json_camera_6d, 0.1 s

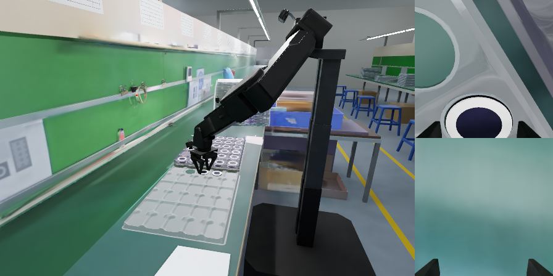R 125 -133 1546, -26 91 31, 8 -30 95, 57. L -14 133 1031, -1 95 30, 71 -21 67, 48. Camera 472, 0 -95 -31
{"right": {"position": [0.125, -0.133, 1.546], "rotation": [-0.961, -0.277, -0.002, 0.084, -0.298, 0.951], "gripper": 0.057}, "left": {"position": [-0.014, 0.133, 1.031], "rotation": [-0.700, -0.223, 0.678, 0.714, -0.206, 0.670], "gripper": 0.048}}

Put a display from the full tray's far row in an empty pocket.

{"right": {"position": [0.125, -0.133, 1.546], "rotation": [-0.961, -0.277, -0.002, 0.084, -0.298, 0.951], "gripper": 0.057}, "left": {"position": [-0.018, 0.127, 1.029], "rotation": [-0.701, -0.225, 0.676, 0.713, -0.206, 0.670], "gripper": 0.048}}
